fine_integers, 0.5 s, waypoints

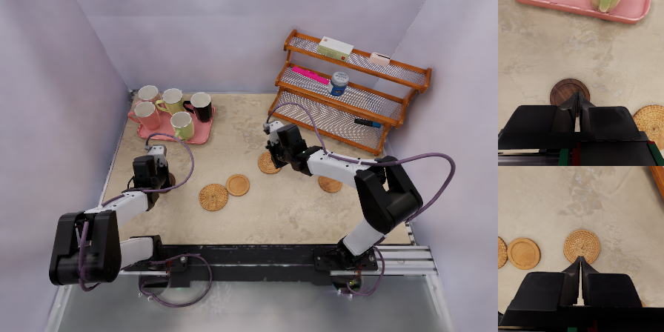R 355 -86 64, 59 36 -72, 52 -85 0, 0. L 293 320 26, 74 4 -67, 5 -100 0, 0. Camera -109 11 851, 48 -1 -88, 0 -100 0
35463,-8640,6376,-26378,-7423,-10547,0,29306,32022,2636,-28535,-754,-12607,0

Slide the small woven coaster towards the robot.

35469,-8637,6381,-26375,-7423,-10552,0,29190,26960,2049,-29115,1715,-13052,0
